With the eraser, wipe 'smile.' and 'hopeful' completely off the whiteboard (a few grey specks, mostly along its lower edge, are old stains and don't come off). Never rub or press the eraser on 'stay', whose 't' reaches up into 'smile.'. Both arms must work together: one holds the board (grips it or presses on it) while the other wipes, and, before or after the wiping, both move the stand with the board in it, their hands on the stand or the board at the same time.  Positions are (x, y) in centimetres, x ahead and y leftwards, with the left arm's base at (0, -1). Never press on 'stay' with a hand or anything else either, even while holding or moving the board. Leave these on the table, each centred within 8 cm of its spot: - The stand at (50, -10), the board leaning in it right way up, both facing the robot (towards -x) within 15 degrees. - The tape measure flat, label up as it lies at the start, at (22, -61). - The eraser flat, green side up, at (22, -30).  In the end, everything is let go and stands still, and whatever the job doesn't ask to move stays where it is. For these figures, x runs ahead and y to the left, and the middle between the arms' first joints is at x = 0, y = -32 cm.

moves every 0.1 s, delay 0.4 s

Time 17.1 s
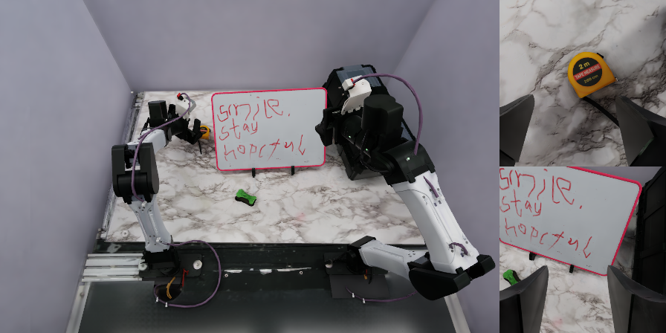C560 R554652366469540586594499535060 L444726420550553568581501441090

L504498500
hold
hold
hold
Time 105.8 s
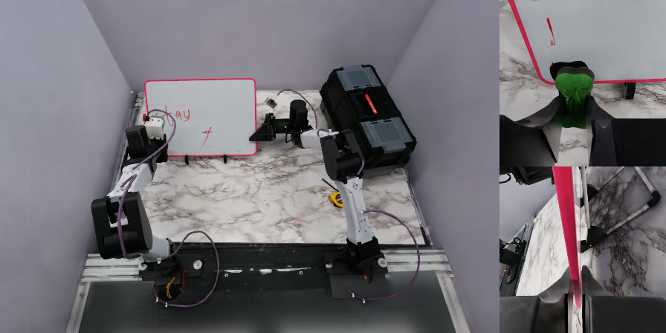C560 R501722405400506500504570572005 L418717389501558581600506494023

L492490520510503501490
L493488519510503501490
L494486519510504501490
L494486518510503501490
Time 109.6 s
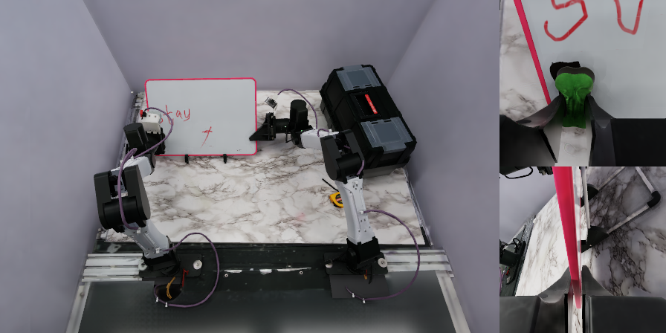C560 R502722405400506501505570572005 L414722404501547588599509494022

R499501498 L545505491499499496490
R499501498 L543507490498499496490
R499501498 L542507490498499496490
R499501498 L543506490498499495490
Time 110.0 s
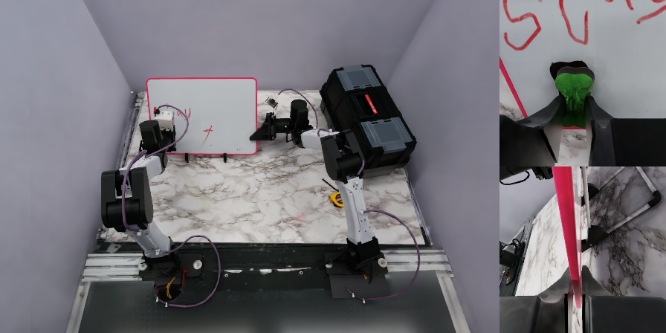C560 R502721405400506502505570572005 L425721406502546589599510493022

R499501498 L545505492498499495490
R499501498 L546504493498500495490
R499501498 L545503495498500495490
R499500498 L543501498498499495490
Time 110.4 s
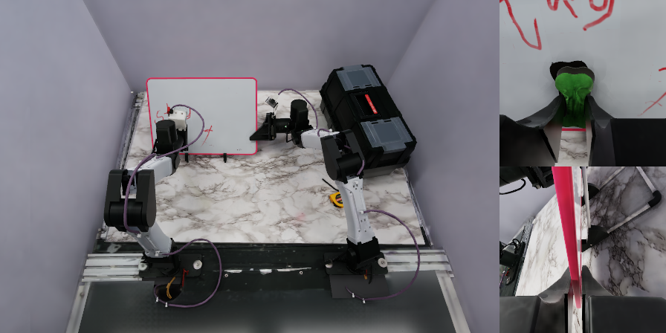C560 R502721405400506502505570572005 L435720406500545589599511494022

R499500498 L542501499497499495490
R499500498 L538503499497498497490
R499500498 L535505497497497497490
L535507496497497498490
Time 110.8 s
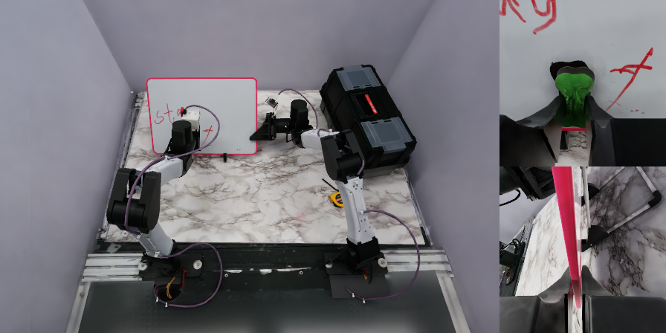C560 R502722405400506502505570572005 L448719405502545589599510493022

L536508495496497498490
L536509495496497498490
L532509494496497498490
L528511493496497498490
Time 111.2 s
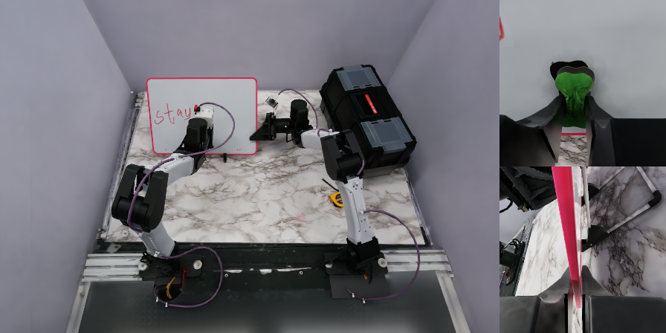C560 R502722405400506502505570572005 L458718406504544590599509491022

L518503484496497498490
L509495476496497499490
L506489464494499500490
L505480455493500500490
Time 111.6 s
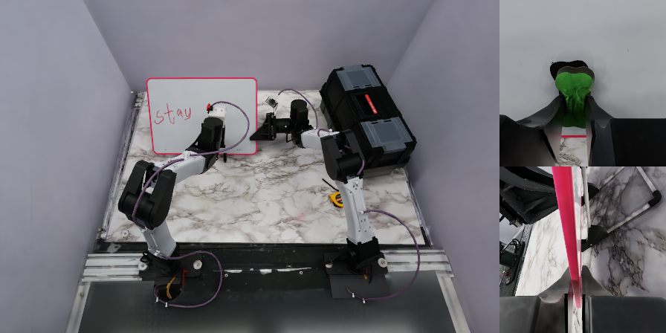C560 R502722405400506502505570572005 L469717406503544590599509492022

L502480459494499500490
L506494456489501502490
L510513454484503505490
L511523455481504507490
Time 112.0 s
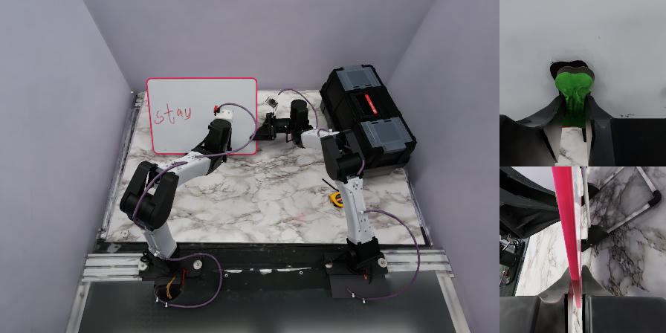C560 R502722405400506502505570572005 L475716402506547588599508490022

L515519454481505507490
L517512455481506506490
L516508459483505504490
L519510456482507504490
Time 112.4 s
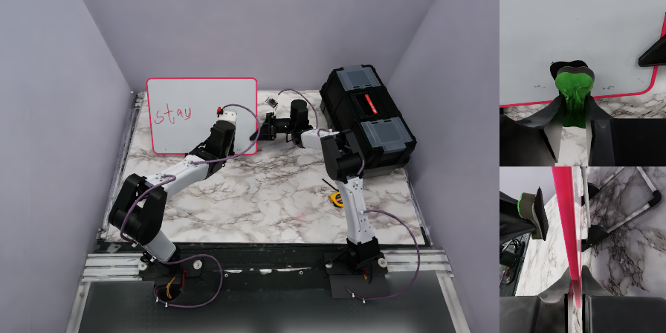C560 R502722405400506502505570572005 L480712392510553584598508484022

L518514453480507505490
L516514456481506506490
L517516454480507506490
L516520452479507507490
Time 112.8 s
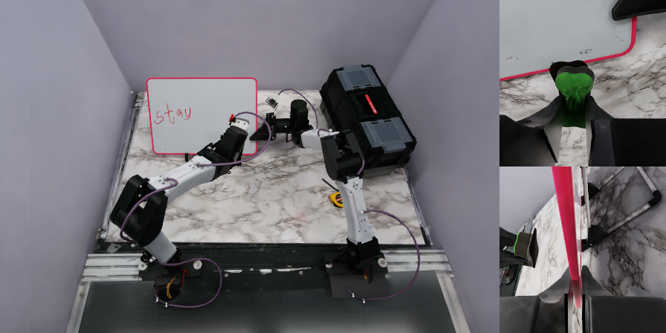C560 R502722405400506502505570572005 L486715381513566574596510474022

L513519454480506507490
L514518453480507508490
L513516454480506508490
L512515456481506508490
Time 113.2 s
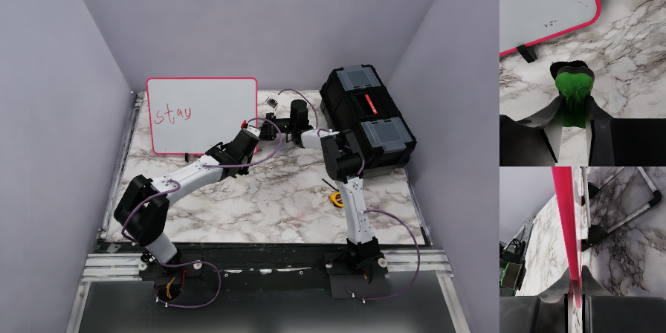C560 R502722405400506501505570572005 L494717371517576563593509464022

L505512464485503507490
L502511468487502506490
L500509471488501506490
L501508473489502506490
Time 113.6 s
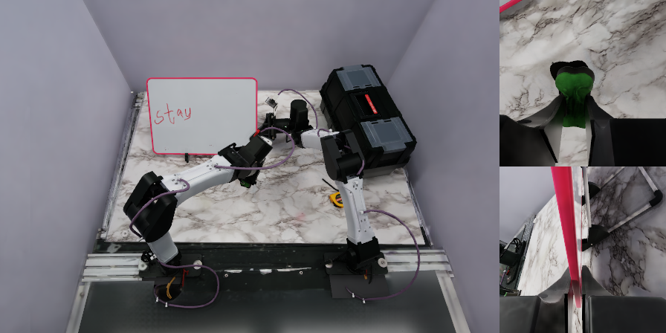C560 R502722405400506501505570571005 L501721361519585548588507454022

L502508474490502505490
L499507476491502505490
L498506479492501505490
L498505481492500505490
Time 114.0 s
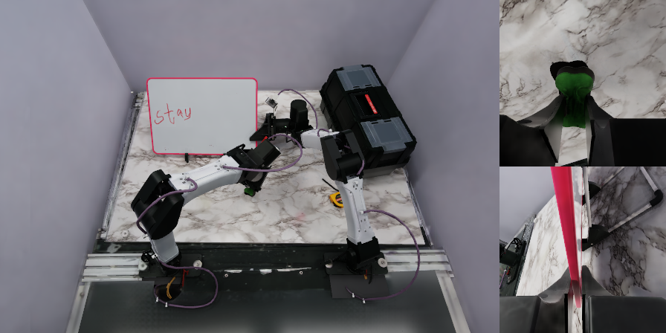C560 R502722405400506501505570571005 L504723354518590539586504449022

L498505481493500505490
L497506480493500506490
L496505481494500506490
L495503485495500505490
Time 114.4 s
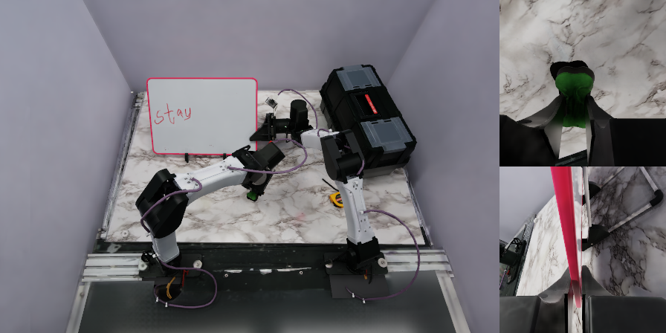C560 R502722405400506501505570571005 L506724350518593533584503446022

L493503488495499505490
L492502489496498504490
L492502490496498504490
L491503490497498504490
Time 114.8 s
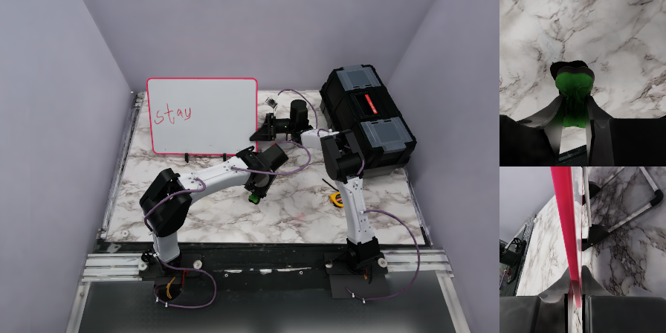C560 R502722405400506501505570571005 L508725348518594529583502444022

L492502491497499504490
L494502493498499503490
L496501495
L498501498
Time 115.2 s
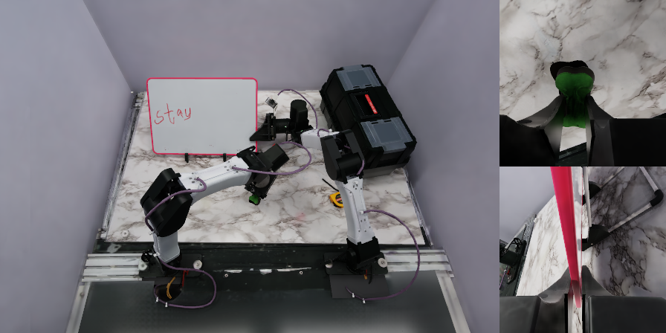C560 R502722405400506501505570571005 L508725347517594528583501444022

hold
hold
hold
L499510501501501501490
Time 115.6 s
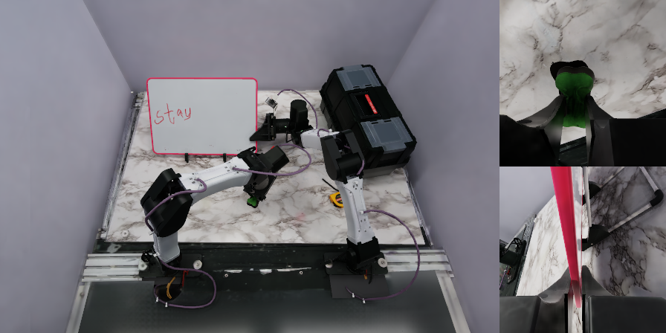C560 R502722405400506501505570571005 L506726345514596526584502445022

L498520501500502501490
L498531501
L499540501
L502535503
L504526505
L506513506503502498490
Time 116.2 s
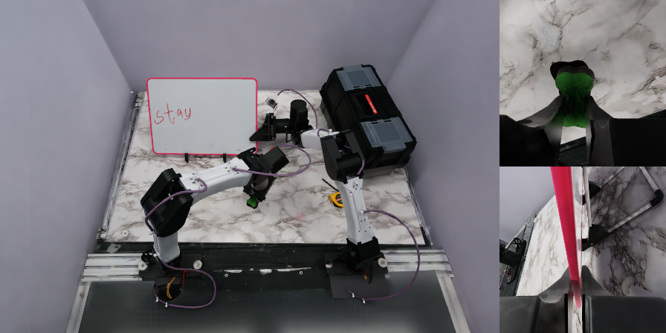C560 R502722405400506501505570571005 L506727344514596525584503445022

L505507506503502497490
L503505504502502498490
L501506503
R500500501500501500536 L500505502501502500535
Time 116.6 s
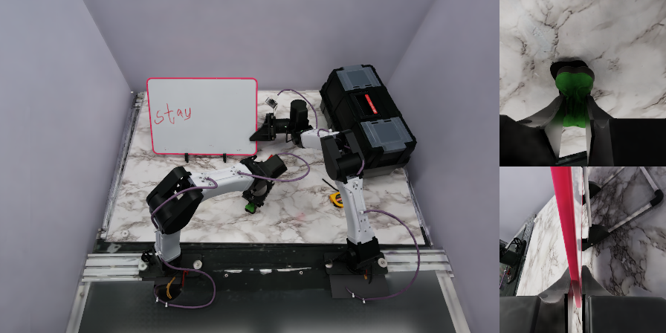C560 R502722405400506501505570571005 L505736343511597523584504445021

R500500501500501500536 L500505502501502500535
R500500501500501500530 L499505501501502500531
R502500503 L499504501
R504501505 L499502501
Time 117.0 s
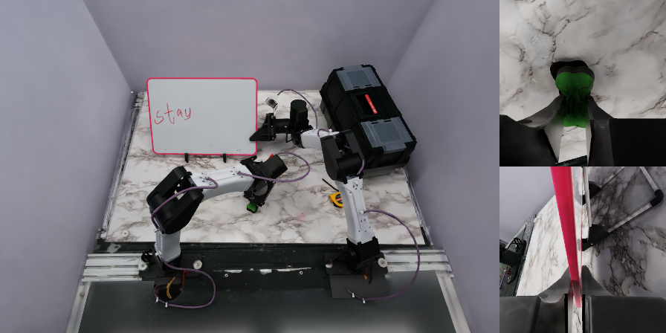C560 R502722405400506500505570571007 L506737344513596525584503445022

R504501505
R504501505
R517500505 L500486500
R529500504 L500473499
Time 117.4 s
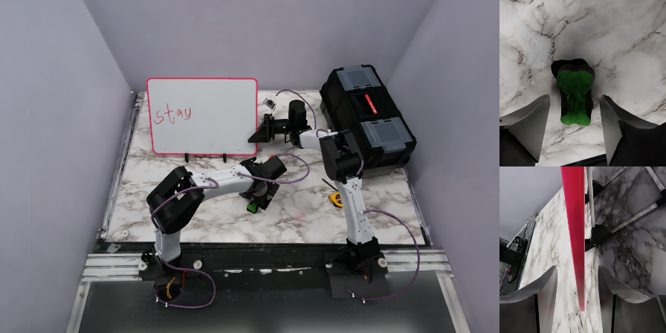C560 R500722404400506499504570571039 L506738344514596525583503444055

R534495500 L498462497
R534488498 L498455497
R526479495504499501500 L497455495
R519468487505498501500 L493450489
